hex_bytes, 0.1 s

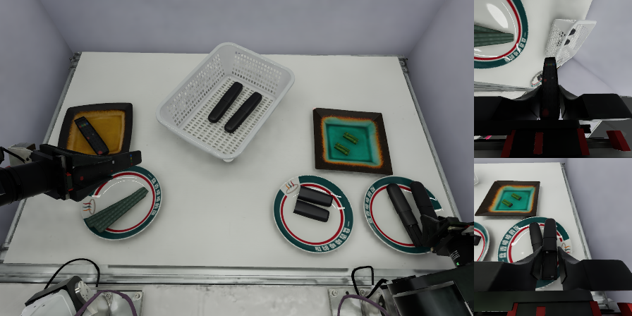R 459 638 184, 7 31 95, 100 1 -8, 32. L -262 507 246, 49 64 59, 9 -71 70, 35. Camera 707, 1 88 47, 100 -1 0

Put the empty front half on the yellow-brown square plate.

7ED800802802802817C368388A47CE8288AD8A2FFF
